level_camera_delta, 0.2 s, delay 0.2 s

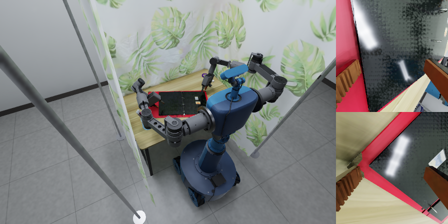R 344 1119 1183, -24 93 -28, -58 -37 -73, 68. L -66 1116 988, 65 75 11, 76 -65 3, 68. Camera 1166, 0 78 63, 100 0 0

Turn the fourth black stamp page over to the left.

R503509498500499500500 L494502500501499502501
